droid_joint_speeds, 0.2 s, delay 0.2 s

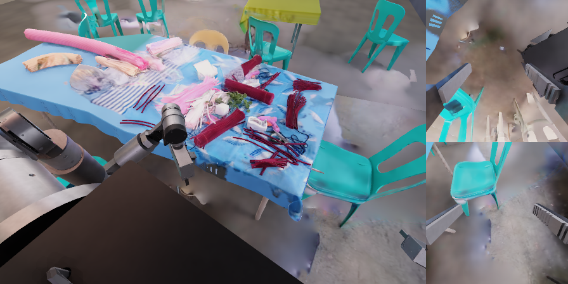R joints 113 -77 -87 -77 16 54 -8, 651 -393 69, 73 0 -68, 0 -100 0, 92. L joints -97 -77 120 -126 -18 125 -9, 395 362 99, -1 1 -100, -50 -86 0, 71. Torso joints 629. Base. Head 36 50. Camera 134 35 760, 53 38 -76, 58 -81 -1

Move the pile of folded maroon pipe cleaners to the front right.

[0.00, 0.00, 0.00, 0.00, 0.00, 0.00, 0.00, 0.00, 0.00, 0.00, 0.00, 0.00, 0.00, 0.00, 0.00, 0.24, 0.000, 0.052, -0.001, -0.10, 0.00, 0.00]
